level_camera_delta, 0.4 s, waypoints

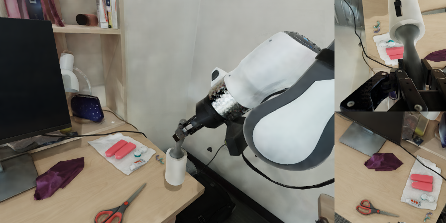R 59 285 430, -44 80 41, -67 1 -74, 29. Camera 527, 3 44 90, 100 -7 0

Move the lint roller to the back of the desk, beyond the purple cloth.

R427466624501504502471
